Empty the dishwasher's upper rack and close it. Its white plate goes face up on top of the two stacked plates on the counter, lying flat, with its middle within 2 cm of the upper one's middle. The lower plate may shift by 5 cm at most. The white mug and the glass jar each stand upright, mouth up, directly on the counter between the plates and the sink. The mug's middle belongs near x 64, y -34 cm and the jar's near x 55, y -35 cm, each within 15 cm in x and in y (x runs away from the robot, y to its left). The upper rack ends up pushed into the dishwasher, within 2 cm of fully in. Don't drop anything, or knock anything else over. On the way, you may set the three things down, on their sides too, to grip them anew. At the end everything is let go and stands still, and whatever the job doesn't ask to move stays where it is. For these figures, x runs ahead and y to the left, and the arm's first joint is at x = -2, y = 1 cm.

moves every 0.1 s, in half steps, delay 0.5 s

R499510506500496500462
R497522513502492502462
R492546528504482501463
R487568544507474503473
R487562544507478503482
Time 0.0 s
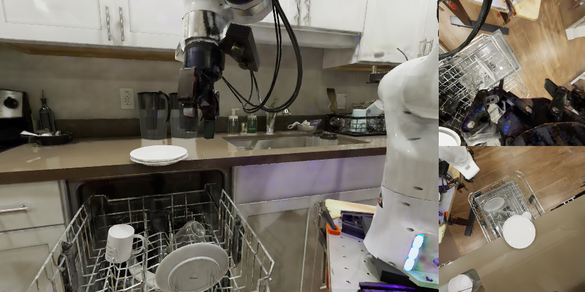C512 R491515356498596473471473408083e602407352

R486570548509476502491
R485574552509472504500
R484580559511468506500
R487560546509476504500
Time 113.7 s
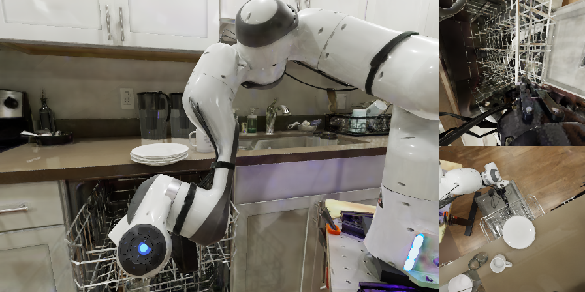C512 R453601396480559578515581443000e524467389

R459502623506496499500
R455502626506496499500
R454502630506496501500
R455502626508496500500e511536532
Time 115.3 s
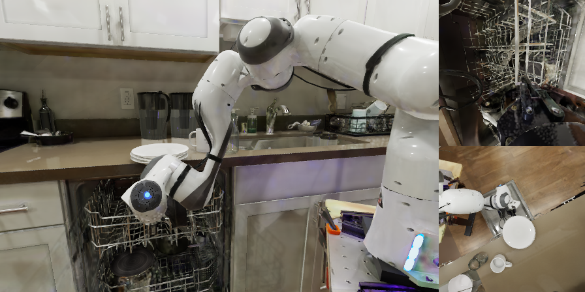C512 R441601439480560577514580441000e530470400

R475502556508494500500
R476502552508494500500
R477502546508494500500
R477502544508494500500
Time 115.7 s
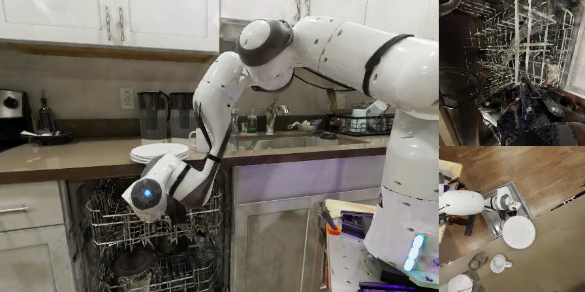C512 R440601441480560577514580442000e530471400

R479502543508494500500
R479502543508494500500
R479502543508494500500
R479502543508494500500
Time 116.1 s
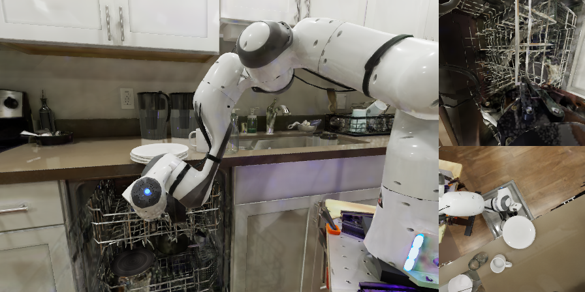C512 R440601443480560577515580442000e530472401

R479502543508494500500
R479502543509494502500
R479502543509494502500
R479502543509494502500
R479502543507496503500
R478502541507496503500
R500500500500500500500
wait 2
R503502503
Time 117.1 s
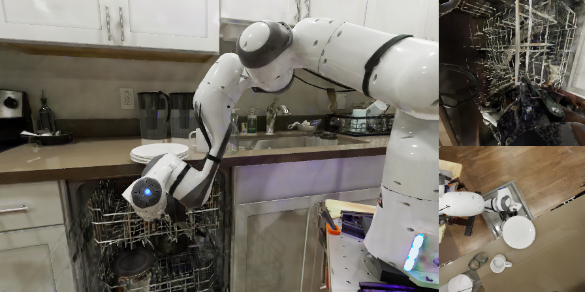C512 R440601443480560578515580442000e530472401

R505504505
R506504507e500502500
R506504507
R506504507e504508509
R509502496
R511500485e496490491
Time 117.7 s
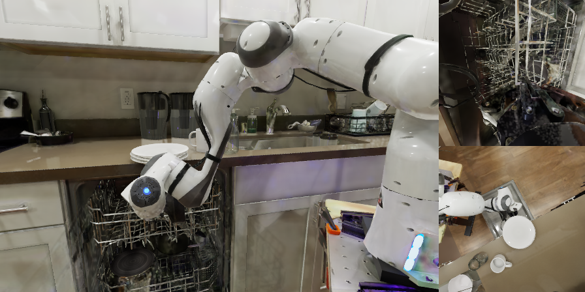C512 R439601443480560577514580441000e530472401

R517494455e492476479
R521486426
R519486424
R523476413498502502540
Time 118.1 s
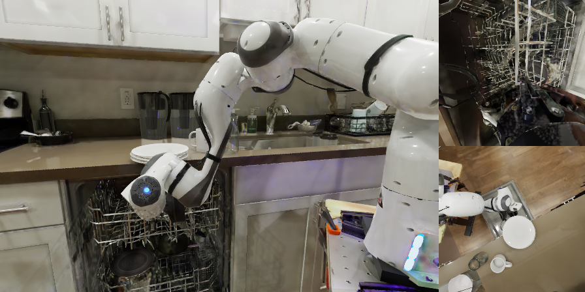C512 R439601443480560577515580441000e530472401

R528470408498504502540
R533466403498504502540
R536458400498504502540
R538454400498504502540
